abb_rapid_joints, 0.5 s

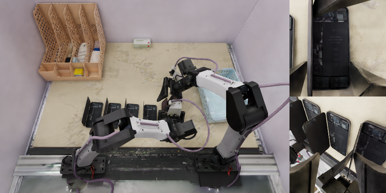R joints 20 105 69 -36 -36 30, 291 -73 83, 3 64 -77, -5 -77 -64, 60. L joints -76 123 79 -24 -50 -62, 213 -101 19, 79 -5 -61, -6 -100 0, 72. Camera -111 33 859, 48 -1 -88, -2 -100 1
T_ROB_R: MoveAbsJ [20.2,104.6,68.6,-35.7,-36.1,29.9], vmax, fine, tool0;
T_ROB_R: g_MoveTo 60.4;
T_ROB_L: MoveAbsJ [-76.1,123.0,79.1,-24.1,-50.1,-62.1], vmax, fine, tool0;
T_ROB_L: g_MoveTo 71.6;

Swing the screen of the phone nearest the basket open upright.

T_ROB_R: MoveAbsJ [22.9,105.6,69.8,-32.7,-36.4,34.1], vmax, fine, tool0;
T_ROB_R: g_MoveTo 59.5;
T_ROB_L: MoveAbsJ [-76.1,124.7,78.3,-25.5,-45.5,-61.6], vmax, fine, tool0;
T_ROB_L: g_MoveTo 65.9;
